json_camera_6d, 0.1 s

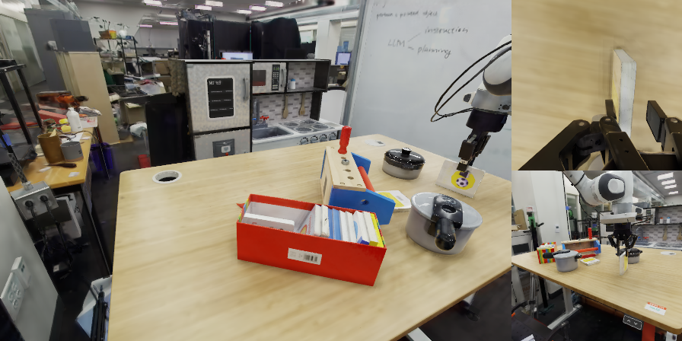R 625 -14 736, -3 89 45, -82 23 -52, 36. Camera 392, 2 -89 -45
{"arm": {"position": [0.625, -0.014, 0.736], "rotation": [0.569, 0.382, -0.728, -0.822, 0.233, -0.520], "gripper": 0.036}}

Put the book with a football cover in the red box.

{"arm": {"position": [0.627, -0.012, 0.744], "rotation": [0.577, 0.380, -0.723, -0.816, 0.248, -0.521], "gripper": 0.036}}
